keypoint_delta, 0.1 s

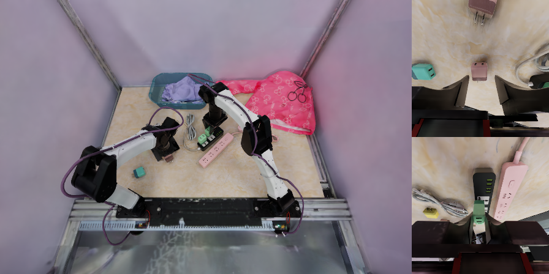R -5 772 475, 0 100 -1, 68 -1 -74, 27. L -216 814 362, -18 94 28, 84 0 54, 65. Camera 856, -3 87 49, 100 3 0

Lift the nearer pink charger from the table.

R500498500508501489488501511 L496517497505503499497501494
